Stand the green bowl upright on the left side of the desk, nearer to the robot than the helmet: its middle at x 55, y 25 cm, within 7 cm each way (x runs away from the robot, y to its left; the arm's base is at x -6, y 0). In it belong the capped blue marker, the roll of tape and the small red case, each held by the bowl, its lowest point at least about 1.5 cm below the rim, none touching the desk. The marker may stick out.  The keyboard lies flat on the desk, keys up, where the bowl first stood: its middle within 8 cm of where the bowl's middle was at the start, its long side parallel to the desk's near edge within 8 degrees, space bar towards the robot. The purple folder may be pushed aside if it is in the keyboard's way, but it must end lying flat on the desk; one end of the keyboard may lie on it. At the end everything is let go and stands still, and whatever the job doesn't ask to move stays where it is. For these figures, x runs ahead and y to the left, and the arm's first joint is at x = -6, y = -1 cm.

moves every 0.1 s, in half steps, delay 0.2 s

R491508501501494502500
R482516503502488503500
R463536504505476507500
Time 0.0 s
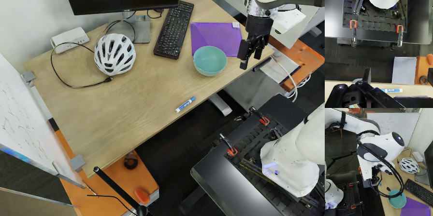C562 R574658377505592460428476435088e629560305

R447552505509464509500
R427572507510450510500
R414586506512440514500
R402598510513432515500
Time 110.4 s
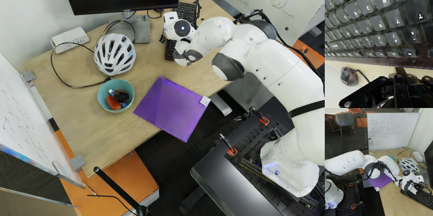C562 R504742501480573566443546432001e563640379

R502504555509498506500
R503502532508500504500
R514504520507502503500
R521502517504506502500
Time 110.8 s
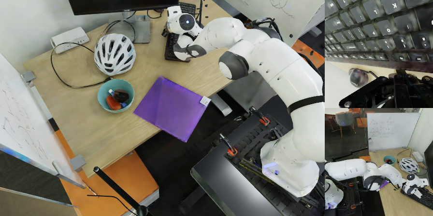C562 R506742513477571566442544432001e572650384

R536502516506508501500
R553504517504512499500
R568504514503514498500
R578506511501516494500
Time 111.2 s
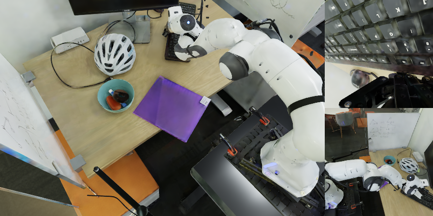C562 R507743513477571567441545432001e573651385

R586506508498518494500
R592506506497518492500
R594506502497518492500
R592506499497518492500
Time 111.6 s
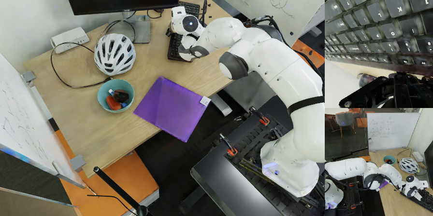C562 R513742514479570569440547435000e572649384

R577508498497516495500
R569508498497514495500
R565508496498514497500
R564510497498512497500
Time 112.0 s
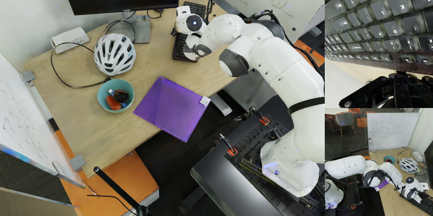C562 R521742514485571569439548437000e571644384

R558510496498512497500
R555510498498512497500
R554510497498512497500
R552512498499512498500
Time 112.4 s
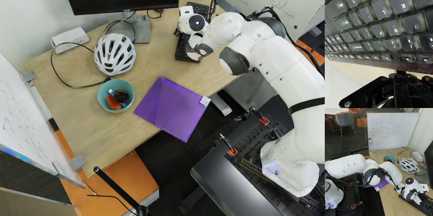C562 R526742514486571569439549438000e571641384

R552512498499510498500
R548512498497510500500
R544512501497510500500
R540512501499510498500
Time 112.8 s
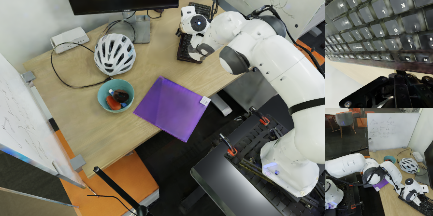C562 R528742513487571569438549438000e570640384

R537512504499510498500
R534512503499510498500
R534512503499510498500
R534512503499510498500
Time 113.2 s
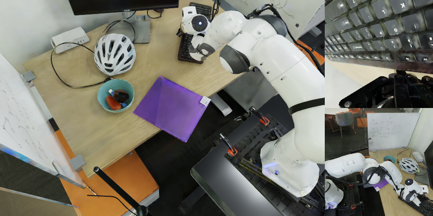C562 R529742513488571569438549439000e570639384

R534512503499510498500
R534512503499510498500
R519510503499510498500
R508510504499510498500
R494508519498506501500
R481506535500502503500
R484504560503498508500
R492502586505492511500
R503502591508490511500
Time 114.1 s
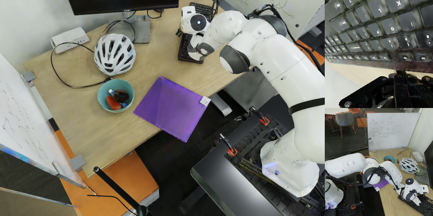C562 R529742513489572568437548439000e571639384

R513500588510490510500
R521500566510496508500
R523502543511498505500
R525504522506502501500
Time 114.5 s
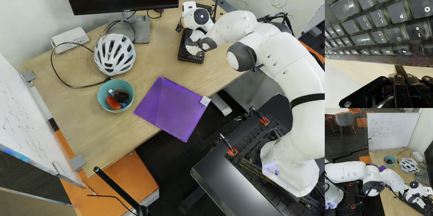C562 R528742522482572567438544435000e581647389

R525504507503502500500
R533504499499502498500
R545506491497502495500
R557504484494502492500
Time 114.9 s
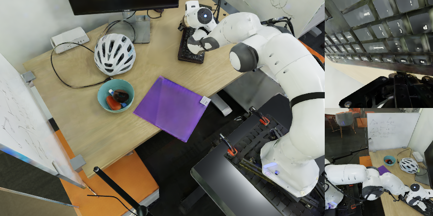C562 R531743524481571567437544436000e584650390

R570506478491504491500
R578506472489504488500
R583506469489504488500
R587508464488502486500
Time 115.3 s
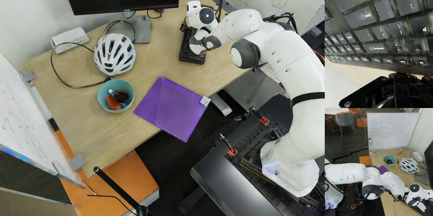C562 R533743522481572567438544435000e584647390

R586506462488502486500
R574506470490502490500
R570506471491502491500
R565508474493504493500
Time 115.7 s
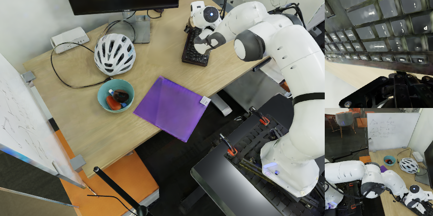C562 R540742518484576563440544433001e585638391

R562508476493504493500
R558510479495504493500
R558510482495502493500
R557512484495502493500
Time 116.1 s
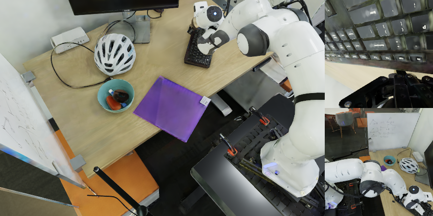C562 R543742515485578561441543432001e586633391

R557512484495502493500
R557514484495504493500
R554514489497504495500
R549514493497504495500
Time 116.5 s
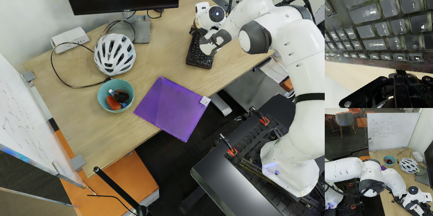C562 R546742513485578560442543431001e586630391

R547514497498504494500
R545514498498504494500
R543514499498504494500
R543514499498504494500
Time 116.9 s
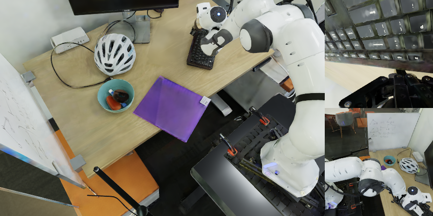C562 R547742511485579560442542430001e586628391

R542514500498504494500
R537514501497504495500
R500500500500500500500
R500500500
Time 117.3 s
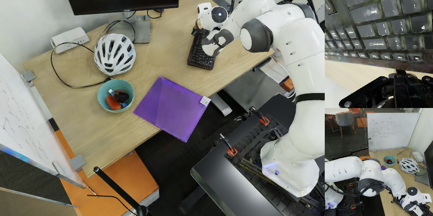C562 R548742511486579560443543430001e587628391

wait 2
R494498502
R488496504
R485496506
R480494507
R480494507
R480494507
R480494507
R480494507
R480494507
R481492508
R485490510
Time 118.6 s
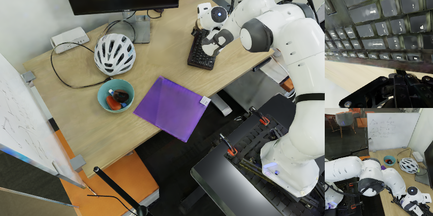C562 R548742511486579559443543430001e586628391

R489490512
R495494511
R497498507
hold
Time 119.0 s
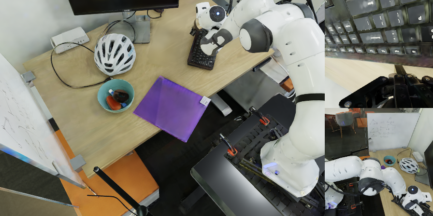C562 R546741511486579560443543430001e586628390

hold
R500504500
R500504500
hold
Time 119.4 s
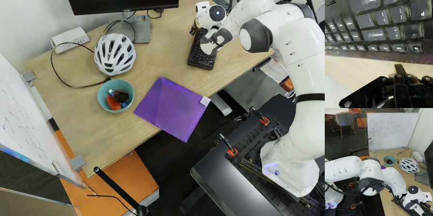C562 R546741512486579560443543430001e586628390

hold
hold
hold
hold
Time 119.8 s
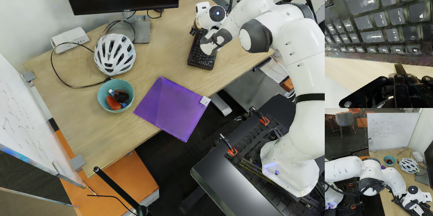C562 R546741512486579560443543430001e586628390

hold
R491504509
R481508515
R493510539506504501500
R508510560507508500500
R524508580510512500500
R535506592512514499500
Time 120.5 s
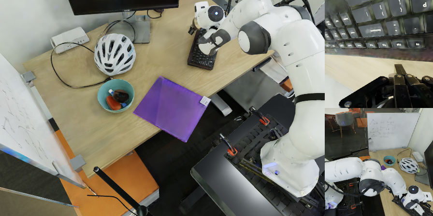C562 R544741513485578561442543431001e586630391

R538504596513514498500
R536504594514512500500
R525504578512510499500
R517506563512508499500
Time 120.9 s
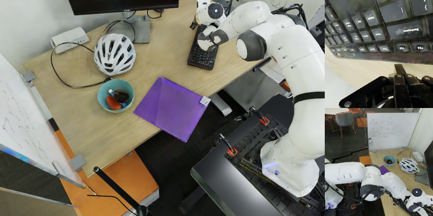C562 R550742526490575565436545438001e588641392

R513504540509504499500
R512502521506500498500
R521500505502502496500
R527498496501504494500
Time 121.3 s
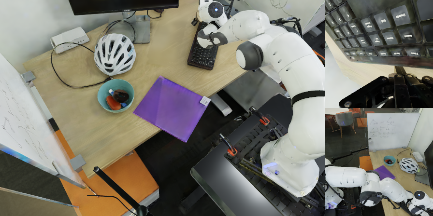C562 R553742533492572569433547442001e591653392

R534496489500508493500
R538500478499510491500
R545500466496514491500
R555502459493518490500
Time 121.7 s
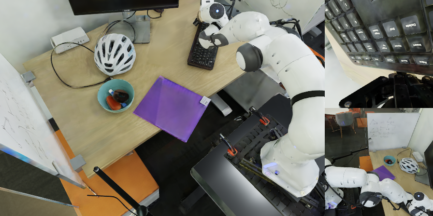C562 R556743534493571570434550444001e591653392

R563502454490520490500
R568504450489520491500
R561504455490518492500
R558504454491514494500
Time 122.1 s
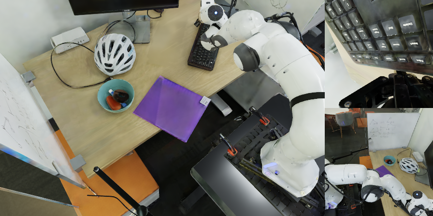C562 R558742532498570571433552447001e587650391

R556506454491514494500
R554508455492512496500
R551508455492512496500
R550510456491512497500
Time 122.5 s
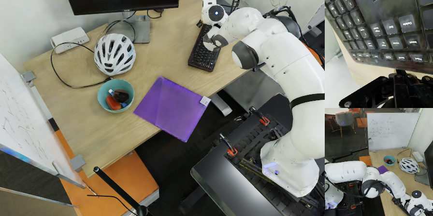C562 R562742530502571570433553448001e584645391

R550512456491512497500
R550514456491512497500
R548514457492512496500
R543516460492510496500
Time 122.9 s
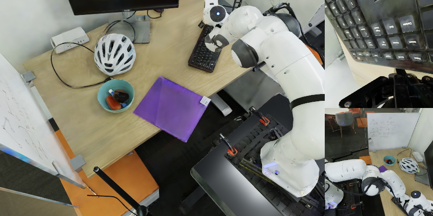C562 R565741528504571570433554449001e583642390

R540516463491510497500
R536516465492510499500
R535516466492510499500
R535516466492510499500
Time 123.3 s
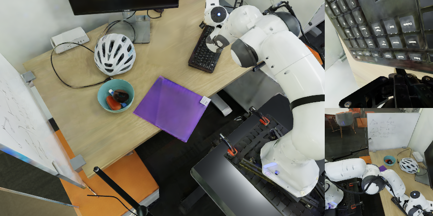C562 R566741527505571570433554450001e582640390

R531518468491508497500
R527518472492506496500
R524520476492506496500
R523520477493506497500
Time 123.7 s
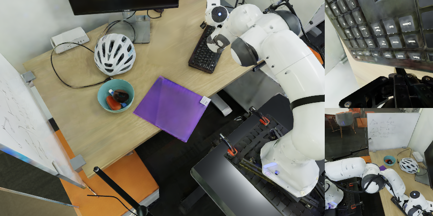C562 R568741526505572570431553451001e581639390

R521520478493504497500
R521520481493504497500
R517520483495504496500
R516520484495502496500
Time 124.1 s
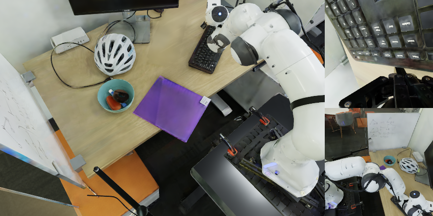C562 R569740525506572569431553451001e581637389

R514520485
R512520486
R512520489
R512520489
